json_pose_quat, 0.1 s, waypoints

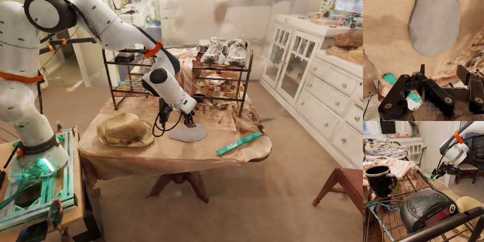R 661 -111 130, 54 16 -83, 35 85 39, 66. Camera 270 -804 675, 35 74 -57, 91 -42 0
{"arm": {"position": [0.661, -0.111, 0.130], "rotation": [0.255, 0.227, 0.928, 0.149], "gripper": 0.066}}

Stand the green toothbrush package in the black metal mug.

{"arm": {"position": [0.704, -0.162, 0.108], "rotation": [0.269, 0.184, 0.938, 0.119]}}
